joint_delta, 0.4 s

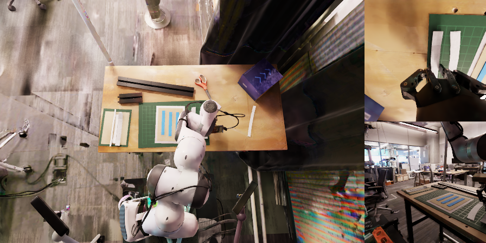R joints -7 19 -15 -124 5 145 -27, 529 -211 28, 1 0 -100, -3 100 0, 26. Camera 225 -60 1308, 24 -1 -97, -3 -100 0

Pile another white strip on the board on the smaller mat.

R575413497448453458615475
